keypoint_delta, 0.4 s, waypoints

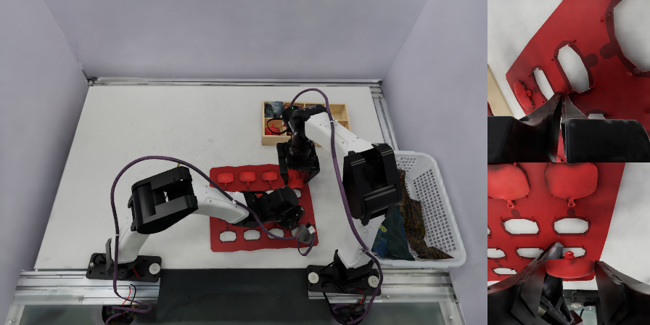R 171 865 450, 0 100 -2, 100 0 6, 53. L 152 927 395, 64 70 32, -41 66 -63, 0. Camera 944, 1 86 51, 100 -1 0

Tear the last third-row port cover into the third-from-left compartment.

R514490530515500501489500499 L495512499481518489483522491
